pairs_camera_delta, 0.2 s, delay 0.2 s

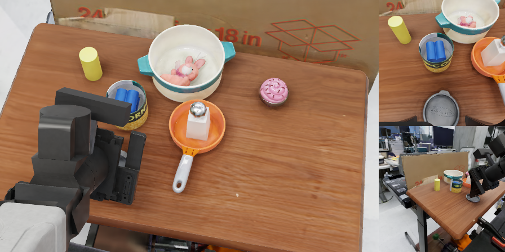R -125 69 819, 18 -26 95, 96 24 -12, 74. Camera 798, 0 -46 -89

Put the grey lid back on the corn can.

position x=+2 y=+3 z=+24 rotation rx=-0.3 ry=-0.2 rz=+0.3
